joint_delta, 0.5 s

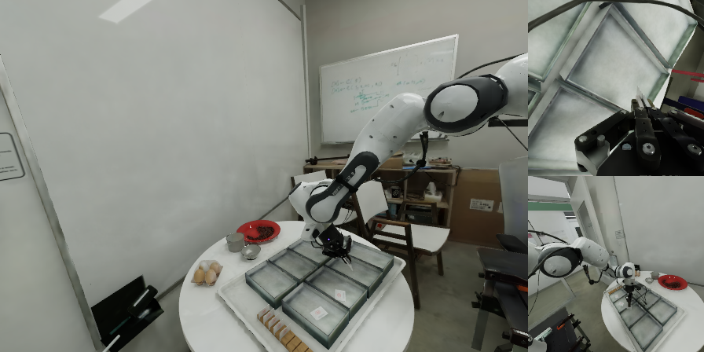R joints -18 62 10 -79 -27 109 -105, 554 -156 102, -51 -18 -84, -79 -29 54, 2. Camera 400 572 628, 55 -80 -24, -83 -55 -9

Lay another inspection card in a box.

R517582479593460455454498
